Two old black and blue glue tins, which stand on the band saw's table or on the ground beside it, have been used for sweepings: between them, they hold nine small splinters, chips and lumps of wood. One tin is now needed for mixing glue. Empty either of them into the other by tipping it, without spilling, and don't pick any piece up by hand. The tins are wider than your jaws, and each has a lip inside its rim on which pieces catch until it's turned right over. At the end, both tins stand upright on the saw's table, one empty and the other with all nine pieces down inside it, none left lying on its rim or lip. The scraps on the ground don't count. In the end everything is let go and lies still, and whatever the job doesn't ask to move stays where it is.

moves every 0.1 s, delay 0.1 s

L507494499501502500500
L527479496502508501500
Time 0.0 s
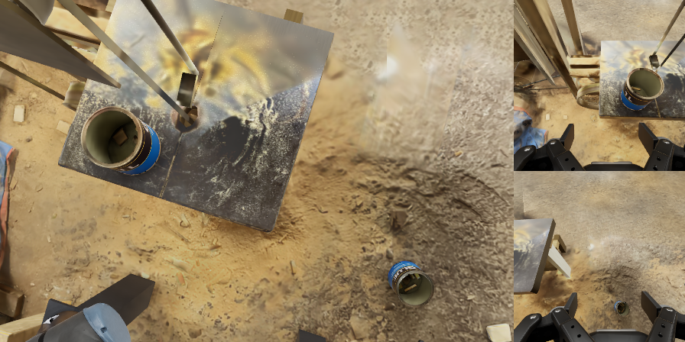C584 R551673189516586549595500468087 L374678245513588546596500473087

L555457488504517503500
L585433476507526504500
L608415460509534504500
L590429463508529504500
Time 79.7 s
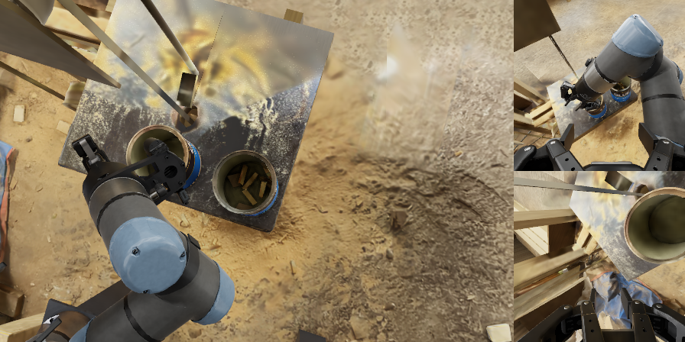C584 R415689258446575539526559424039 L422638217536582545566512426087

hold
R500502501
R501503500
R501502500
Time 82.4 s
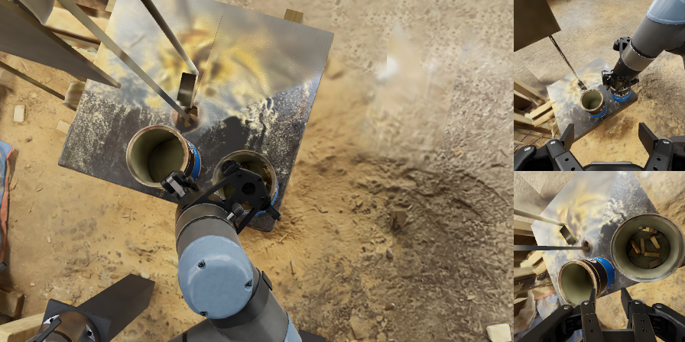C584 R456699243473593526562537431039 L422638217536582545566512426087

hold
hold
hold
hold
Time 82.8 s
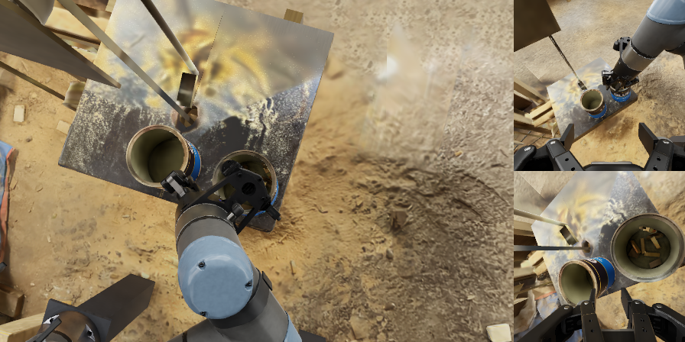C584 R456699243473593526562537431039 L422638217536582545566512426087

hold
hold
hold
hold
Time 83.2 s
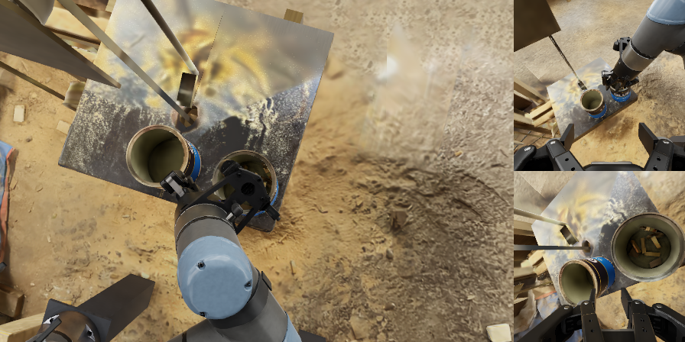C584 R456699243473593526562537431039 L422638217536582545566512426087

hold
hold
hold
hold
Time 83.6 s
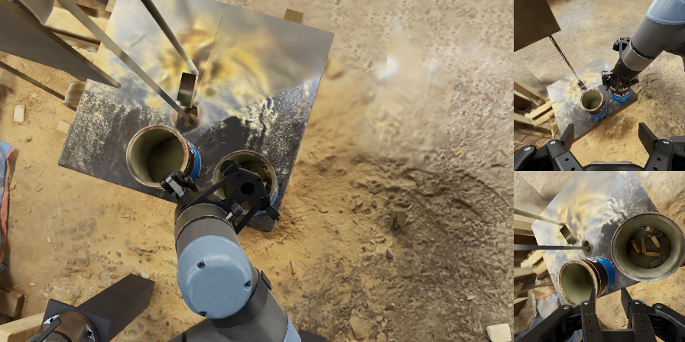C584 R456699243473593526562537431039 L422638217536582545566512426087

done
